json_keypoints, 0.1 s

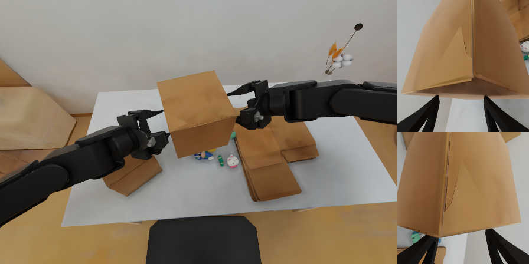R 507 -61 303, 34 77 -54, 66 21 72, 60. L 459 116 294, 69 -58 -44, -65 -23 -72, 59. Base. Camera 220 24 672, 50 0 -87, 0 -100 0
{"right": {"points": [466.2, -153.4, 367.6, 480.7, -69.3, 274.3, 533.5, -52.6, 331.6]}, "left": {"points": [376.6, 185.8, 346.5, 433.1, 107.0, 265.5, 484.8, 124.9, 322.8]}, "base": [0.0, 0.0, 0.000]}

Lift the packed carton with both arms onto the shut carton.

{"right": {"points": [464.5, -126.0, 370.8, 476.1, -40.2, 278.6, 527.9, -22.3, 336.2]}, "left": {"points": [367.1, 211.2, 349.9, 426.1, 135.4, 267.5, 477.5, 154.3, 325.8]}, "base": [0.0, 0.0, -0.001]}
